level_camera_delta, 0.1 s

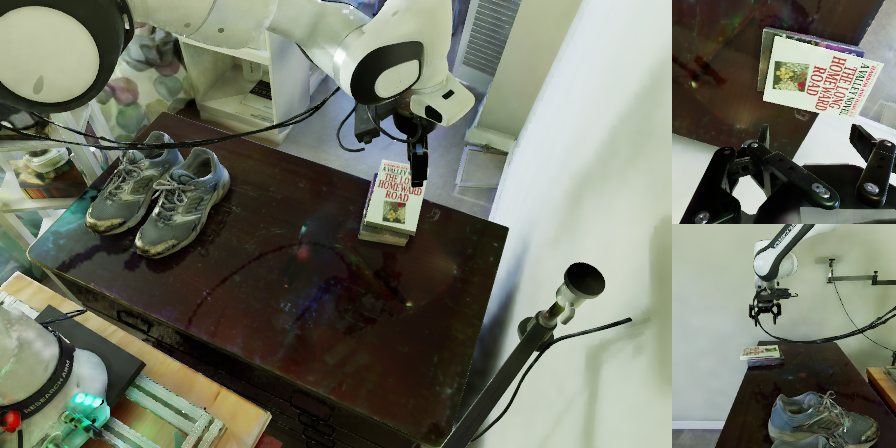R 154 644 583, 13 99 -2, 3 2 100, 88. Camera 806, 0 82 58, 100 0 0

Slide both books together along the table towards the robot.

R554519510502518500501
